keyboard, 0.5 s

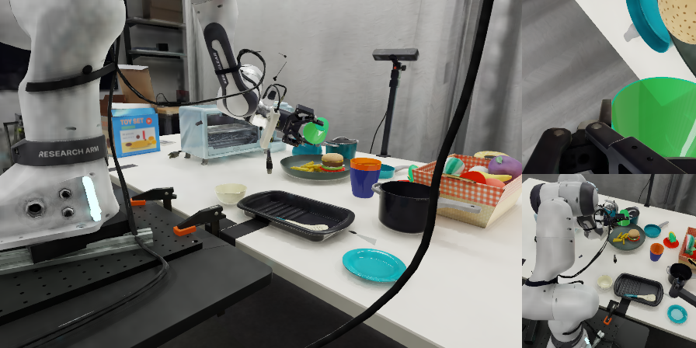R 188 168 1066, 94 33 -1, -30 85 44, 78. Camera 296, 0 28 96, 100 0 0

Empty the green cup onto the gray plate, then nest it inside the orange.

> d17 r42 s41 k20 q2 j2 x40
